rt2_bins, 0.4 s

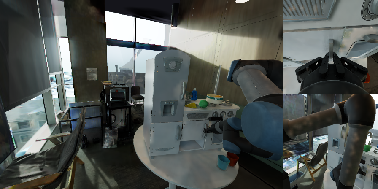R 537 -327 270, 70 -26 -67, -35 -94 0, 13. Camera 49 492 754, 88 -41 -23, -41 -91 3

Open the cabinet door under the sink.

0 120 132 128 128 128 120 254
